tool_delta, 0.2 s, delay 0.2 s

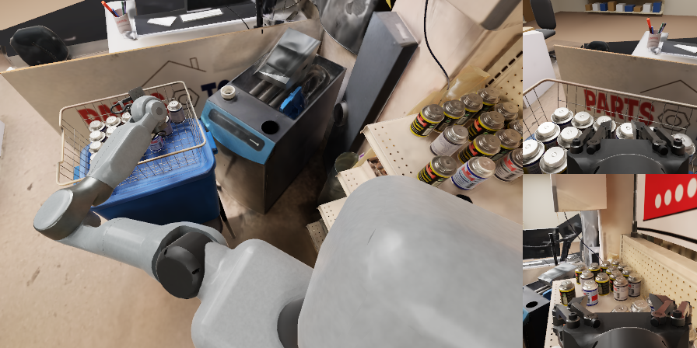R 699 419 -29, 0 27 96, 100 1 0, 89. L -478 755 728, -54 52 66, 78 2 62, 31. Camera 700, 0 87 49, 100 0 0

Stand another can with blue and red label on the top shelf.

L454499494501495502527
